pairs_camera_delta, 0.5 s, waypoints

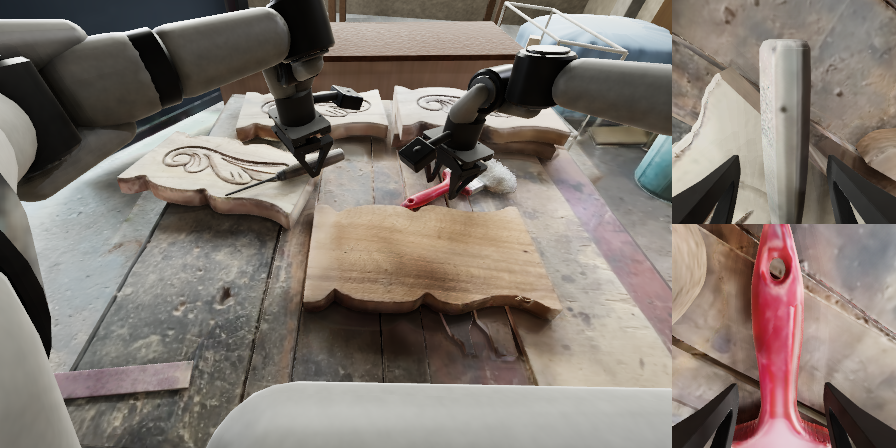R 194 -71 605, -6 71 70, -51 -62 59, 54. L -50 -107 580, 10 65 75, 50 62 -61, 53. Base. Camera 407, 1 -69 -72

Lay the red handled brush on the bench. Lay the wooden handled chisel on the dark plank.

R: position x=-3 y=-2 z=+1 rotation rx=+0.4 ry=-0.3 rz=+0.1 grip=-54 | L: position x=+0 y=+5 z=+4 rotation rx=-0.1 ry=-0.2 rz=-0.1 grip=-53 | base forward=+0 left=+0 turn_left=+0.0
